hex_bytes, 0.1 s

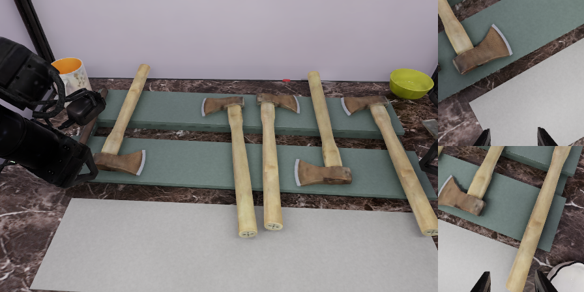R 353 390 359, -15 83 53, 96 -2 29, 43. L -230 399 357, 24 88 41, 85 1 -52, 42. Camera 562, -1 70 71, 100 1 0

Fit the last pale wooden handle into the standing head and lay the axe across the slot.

8008008007FC80A7F98908008008008008008008E0
